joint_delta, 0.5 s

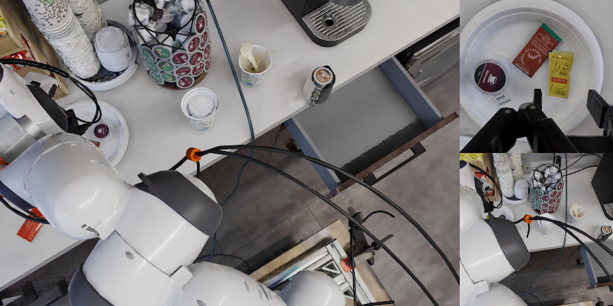R joints 29 36 -9 -94 7 130 18, 643 246 101, 0 1 -100, 4 100 1, 53. Camera 163 25 1086, 23 -13 -96, -49 -87 0

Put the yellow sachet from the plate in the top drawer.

R495548502561496485494501
